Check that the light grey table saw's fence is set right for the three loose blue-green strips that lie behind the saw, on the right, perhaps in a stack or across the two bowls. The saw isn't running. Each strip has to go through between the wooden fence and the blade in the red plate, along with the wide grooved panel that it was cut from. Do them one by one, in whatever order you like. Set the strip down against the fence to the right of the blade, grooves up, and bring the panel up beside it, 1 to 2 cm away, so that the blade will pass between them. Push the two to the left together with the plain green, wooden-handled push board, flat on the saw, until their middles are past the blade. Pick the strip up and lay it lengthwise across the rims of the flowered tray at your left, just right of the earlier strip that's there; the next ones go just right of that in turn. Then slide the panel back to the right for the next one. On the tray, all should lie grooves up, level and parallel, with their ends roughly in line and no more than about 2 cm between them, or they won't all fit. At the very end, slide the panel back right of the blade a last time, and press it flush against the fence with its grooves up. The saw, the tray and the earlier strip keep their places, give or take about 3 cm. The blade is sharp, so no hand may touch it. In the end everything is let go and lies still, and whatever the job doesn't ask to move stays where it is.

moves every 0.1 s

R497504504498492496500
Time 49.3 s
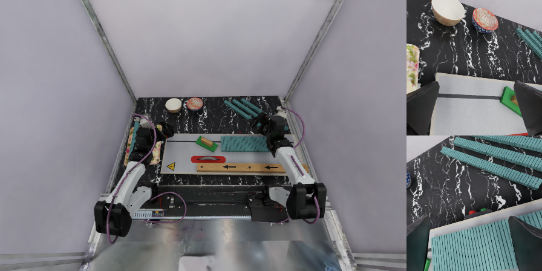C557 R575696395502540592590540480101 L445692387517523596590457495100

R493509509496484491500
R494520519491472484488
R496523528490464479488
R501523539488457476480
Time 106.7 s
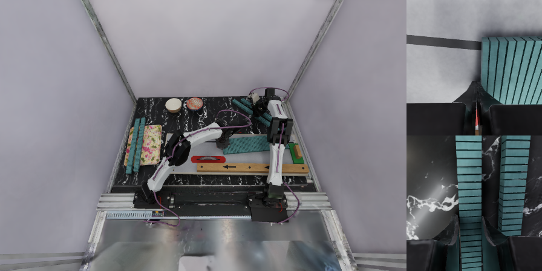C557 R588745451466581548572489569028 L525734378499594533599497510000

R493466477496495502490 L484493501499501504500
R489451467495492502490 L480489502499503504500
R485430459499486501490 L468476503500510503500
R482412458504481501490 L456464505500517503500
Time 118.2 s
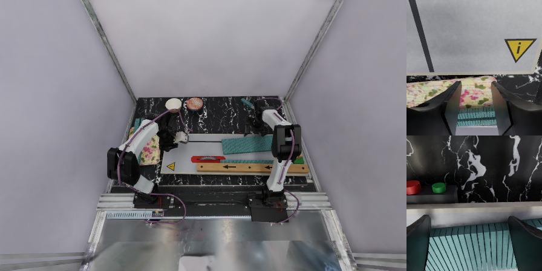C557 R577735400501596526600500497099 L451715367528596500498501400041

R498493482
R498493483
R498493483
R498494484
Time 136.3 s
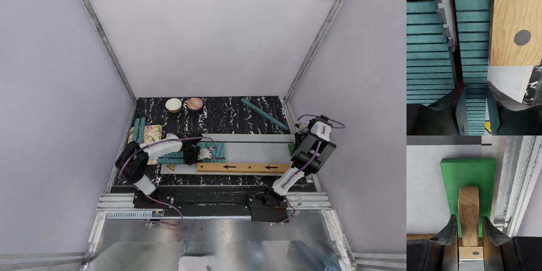C557 R633730366499599516600501498038 L480734354526597500498500400027

R496489495499499501516 L489465494497502502490
R494483493498499502500 L487453494497502501490
R494472497498499502500 L483450496
R496463503500498502500 L479453497498501498490
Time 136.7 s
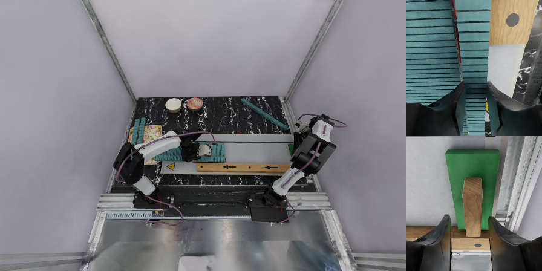C557 R632726365498599514600502498047 L478724354525597499497500400027

R500465519505494500500 L465467499498497498490
R501472530509491499500 L453479501498494498490
R493487548513484499500 L441486512500482497490
R484498564516478501500 L434492520502472497490
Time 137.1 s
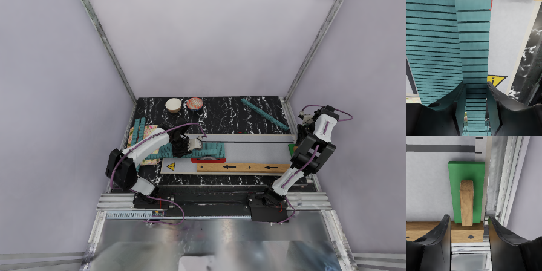C557 R634716373501597522600498503047 L464718359526597504512501401027

R477507579518471502500 L439497527501465497490
R475510590521468502500 L448499532501462498490
R475509594522466502500 L458500534501461498490
R474506596523466502500 L462501535501460498490
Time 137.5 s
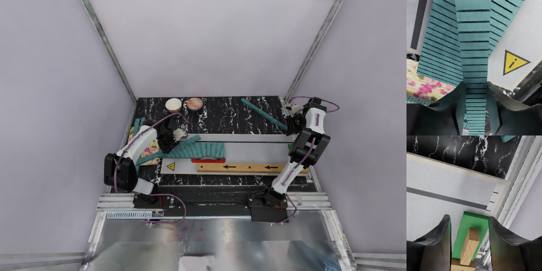C557 R627719392493594534596498526047 L449718366523596512544501410027

R473505595523466502500 L462501537502459498490
R471506593523466502500 L461497540504458498490
R470508590522467502500 L461495541505458498490
R471508589522468502500 L460495541505457499490
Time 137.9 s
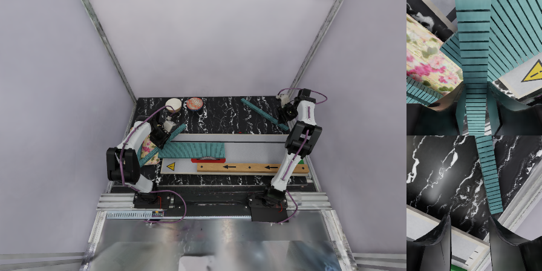C557 R619721421479586547583491555047 L435721375516597519579499438027

R473516582519475502500 L459496541505457499490
R475524575516481502500 L459497540504457499490
R477536560510489502500 L458496541505458499490
R479543551506493501500 L457496541506458500490
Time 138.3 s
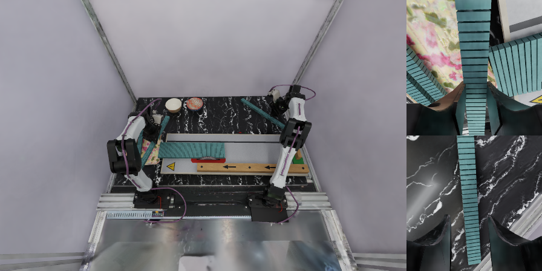C557 R614729441471580552574484565047 L423723385507597524597499475027

R482536534504495502500 L456502539506463500490
R485525523503495502500 L455509536506467501490
R491511514503497502500 L458520528505479501490
R495501513504498501500 L462526522505490501490
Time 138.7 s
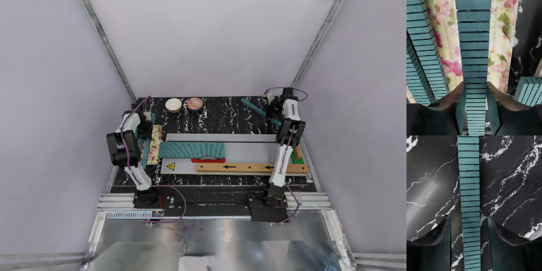C557 R610737446469580551572485568047 L412729392499597525600500504027

R495500511504498502500 L471521513504495501490
R494503508503498502500 L479516504503497501490
R494505507502498502500 L488508501
R494506507502498502500 L493502501
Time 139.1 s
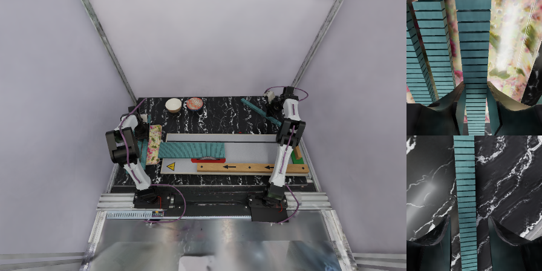C557 R611736447469580552572483567047 L407735393498597525600500509027

R494506506502498502500 L494499504
R494504505502498502500 L494498503
R495500504502498502500 L494498502
R496498502 L495498502
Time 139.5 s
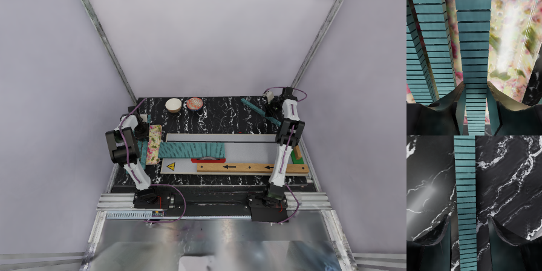C557 R610737448468578553571483568047 L406735393498597526600500508027

L495499501
L497499501
hold
hold
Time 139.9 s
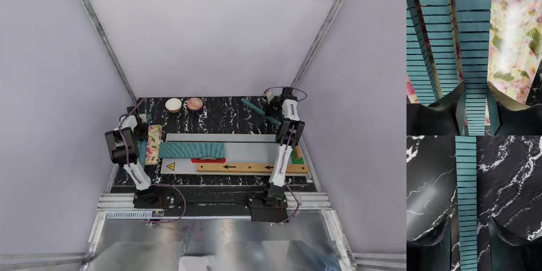C557 R609737449466578553571484568047 L405735394497596527600501508027

hold
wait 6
L501505501501501500490
R501501499 L501511502
L501516502
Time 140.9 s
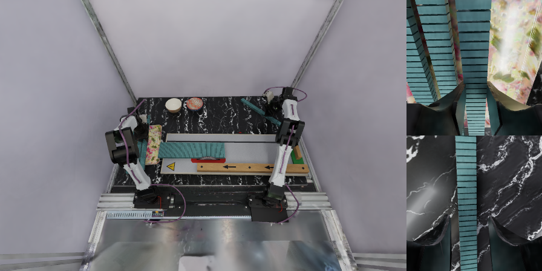C557 R609737449466578553571484568047 L405736393498596527600500508027

L501518503
L500519502
L501520501499501500490
L501514500
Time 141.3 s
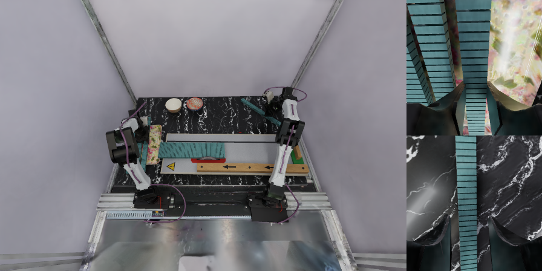C557 R609737449466578553571484568047 L405741393498596528600500507027

L501508501
L500504501
L500503501
L501500500499501500514
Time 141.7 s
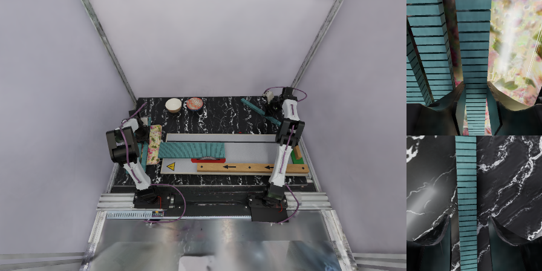C557 R609737449466578553571484568047 L405741393498596527600500507027

L501496500499501500508
L502489496498501499506
L503482493496501499500
L504470492497502499500
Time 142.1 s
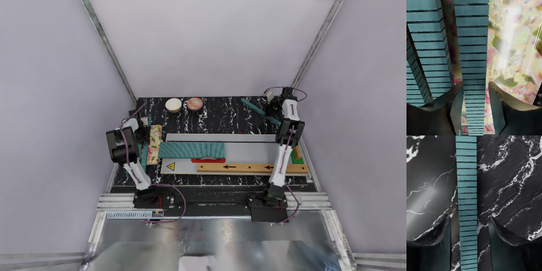C557 R609737449466578553571484569047 L406741392498597526600500507034

L503458495
R500502501 L506459495504504500491
R500505501 L509466493507505501491
R499509503 L519479474508505501476
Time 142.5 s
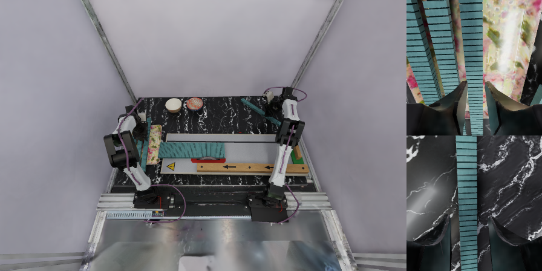C557 R609737448466578553571484569047 L406729391498595532600500505023

R497513505500501500500 L527491456507505501482
R495518508 L538505450505503500481
R494520511 L545510458504502500495
R493519510 L539514473502502500500
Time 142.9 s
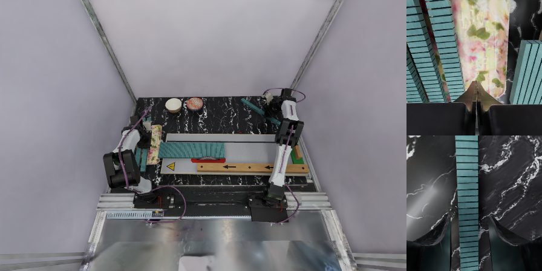C557 R608742449466578552571485569047 L418730375501593536600500499000

R492515508 L529517481498503500500
R495506507 L513511491
R498501506 L504506498
R499500505 L500501502
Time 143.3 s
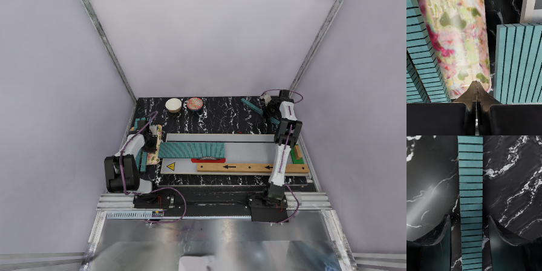C557 R607744450466578552571485569047 L424733371503594534600498496000

R499500504 L499501502500498502500
R499500504
R498500503 L499502500
R498501502
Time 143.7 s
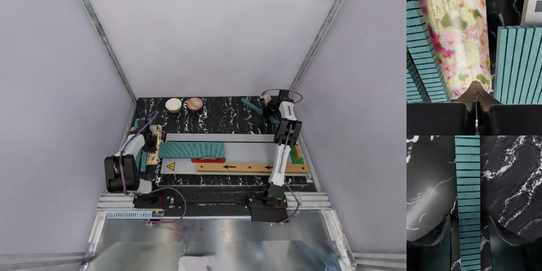C557 R607744451467578553571484568047 L424733372502594534600499497000

hold
hold
hold
hold
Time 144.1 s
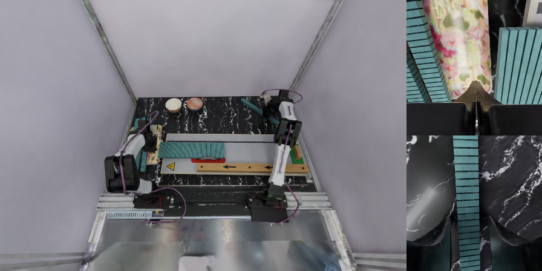C557 R607744451467577554572484568047 L424733372501594535600500497000

hold
hold
hold
hold
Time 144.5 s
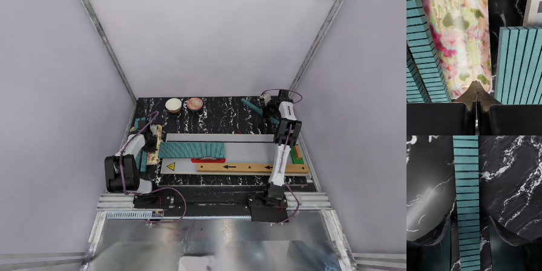C557 R607744451467578554572483567047 L424733372501594534600500498000

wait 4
L505500501500497500500
L511501502500495500500
L520500503500493499500
L526499505500491499500
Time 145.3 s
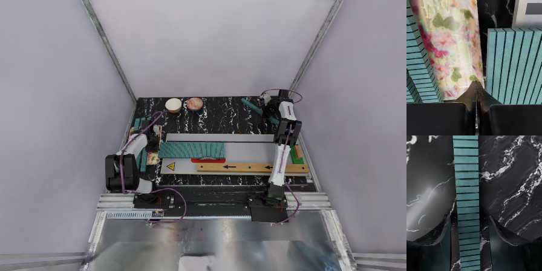C557 R607744451467578554572483567047 L428734372500594533600500499000

L537499503500490500500
L547498502500489500500
L556495502501490499500
L558493504502490499500
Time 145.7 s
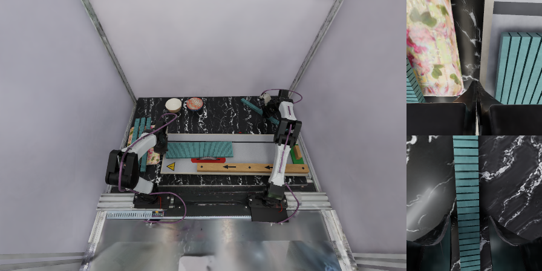C557 R607744451467578554572483567047 L436735371487594531599512504000

L574493504502492491500
L593494504502495484500
L610495505502496476500
L624496506502497470500
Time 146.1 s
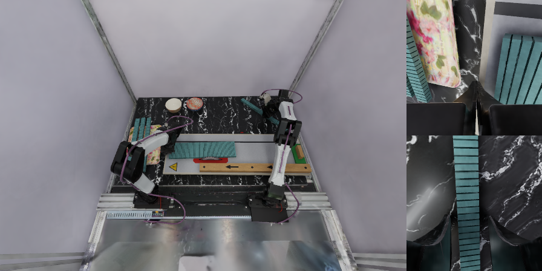C557 R607744451467578554572483567047 L445734371471590532595529505000

L633497508502496464500
L611499504500494473500
L580500501497491486500
L567500500497491492500
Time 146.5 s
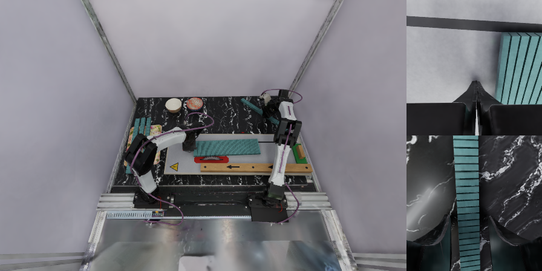C557 R607744451467578554572483568047 L479734374493594534600506506000

R500501499499499500483 L566500499497493496500
R500501499499499500483 L562501496497494498500
R501500500500499500469 L559501496496494499500
R505498503502500499480 L556501496496494500500
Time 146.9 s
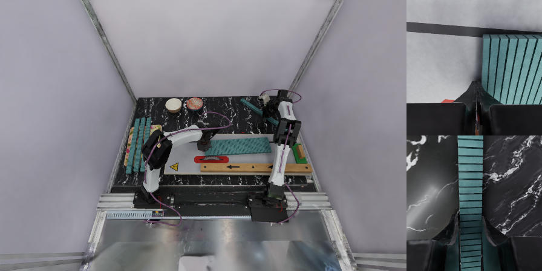C557 R605745450466578552571485569028 L500734375495594534600503508000

R506495503502501499484 L555501497497494501500
R506492501501501499484 L555501499498495501500
R505487497500500499484 L545501499498496500500
R503483493500499499490 L534502499499498500500
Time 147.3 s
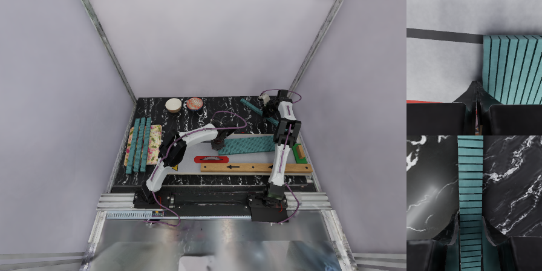C557 R605745450466579552571485569028 L518734376496594534600501509000

R499468485499497500490 L513500500498499500500
R495454478498495500490 L501497501498500500500
R487434470500490500490 L491493500498501501500
R481415468504486500490 L487488500497503501500
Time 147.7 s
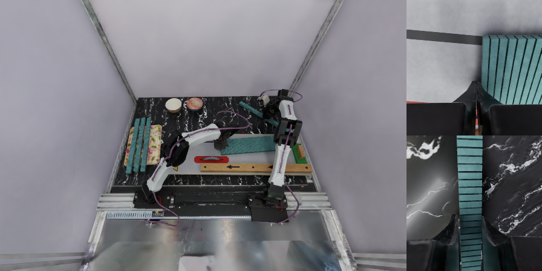C557 R603741443463582543567491574028 L521734376496594534600501509000

R476410465510482499490 L476476502498510500500
R472411463514480500490 L464464505499517500500
R467430449513477501490 L444452505500532500514
R465447440512475502490 L436442507503545498505
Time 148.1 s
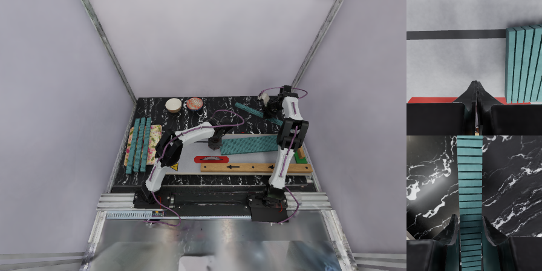C557 R595724428457582538552488584028 L510730376499595531600503493005

R463461432510474503490 L431445503504555497507
R462467430509474503490 L432453499504561497500
R464468430509475503490 L434470492502564500511
R465469429509476503490 L435484487500566502510
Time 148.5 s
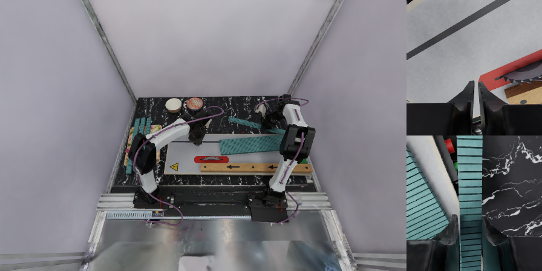C557 R585720403448581526531489594028 L488717374516595527585501447010

R470474427508478504490 L438492484499567503516
R473479425507480504490 L439494482499567502510
R477487423505482505490 L440493481499566501515
R480492422503484504490 L440493478498565500509
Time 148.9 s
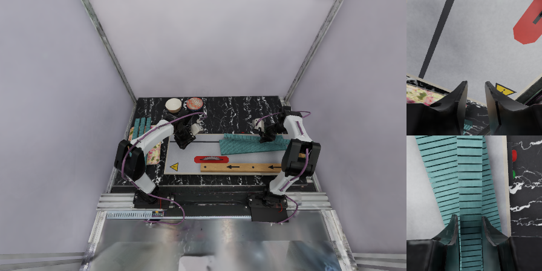C557 R578717378444581517511487599028 L468717371524596513543502410028

R485496432504487504490 L444493479498558500514
R488498443506489503490 L449494480497551499508
R494506464507494503490 L463494486498535499508
R497513480507498503490 L476494491498520499500
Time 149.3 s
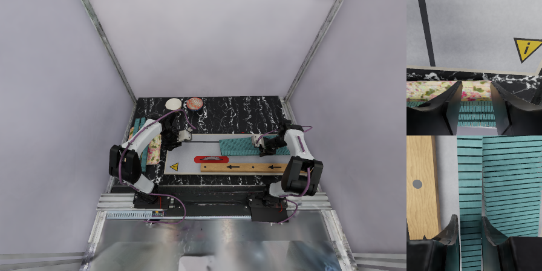C557 R574720359442581510499486599028 L453717369525597503505501400040

R497516490503501504490 L489495492499511498500
R497515496501503505490 L496494491498507497500
R499505503502504505490 L498494491498504497500
R500498506503504504490 L499494490498502497500
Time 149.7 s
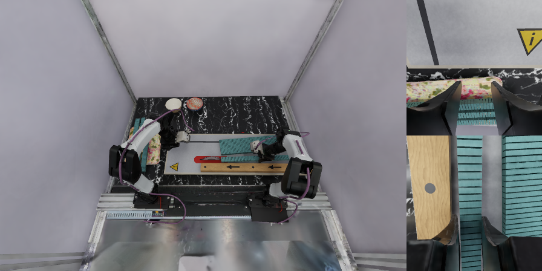C557 R573726355442581508498489599028 L451717370525597502498503400041

R500494508503504504490 L499494490497501497500
R500494507503504504490 L499494490497501497500
R499494506502504505490 L499495491497501497500
R499494505502504505490 L500496493
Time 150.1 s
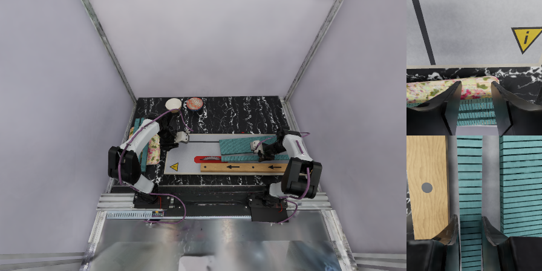C557 R574726356441580509499487599028 L451716368527596500497501400041

R499494505502503504490 L501498496
R499495504502502503490
R499496503
R499496503 L500500502
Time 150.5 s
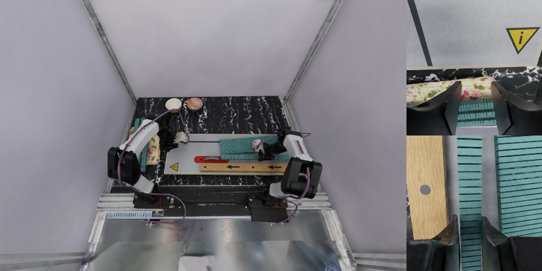C557 R573726357439579511501487599028 L451715367528596499497500400041

R500497502 L500500502
R501498502 L500500502
R501498502 L500500502
R501498502 L500500502
R501498502 L500499502
R501498501 L500500502
R501498501 L500500502
R501498501 L500500502
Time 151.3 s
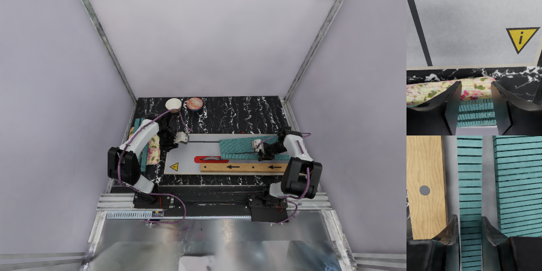C557 R573725357439578512501486599028 L451715367528596499497500400041

R501498501 L500500502
hold
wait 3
R504508501500499499490
R508515502501498499490
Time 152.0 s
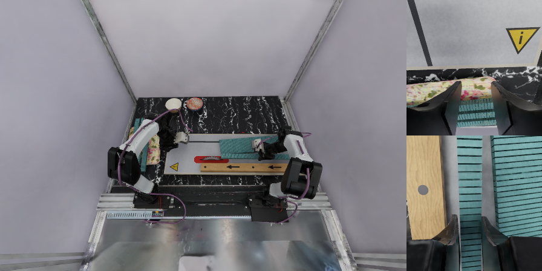C557 R573725357439578512501485599028 L451715367528596499497500400041

R512522502
R514528500
R512530496499497499490
R509529492497497500490
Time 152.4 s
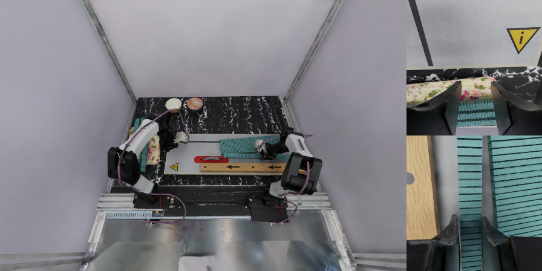C557 R578729359439578515503484599028 L451715367528596499497500400041

R504520492497497500490
R501513491497498500490
R499507489496499499514
R499505486494500498507
